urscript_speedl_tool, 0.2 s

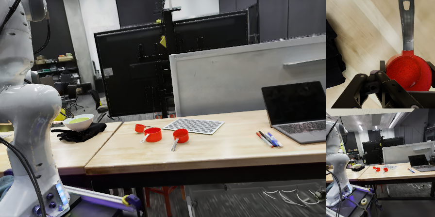R -700 287 994, -4 100 -2, -71 -4 -70, 62. Camera 386, -3 23 97, 99 12 0

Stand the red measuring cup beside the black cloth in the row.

speedl(in_tool([0.098, -0.077, -0.077, 0.00, 0.00, 0.22]), a=5)
rq_move(194)
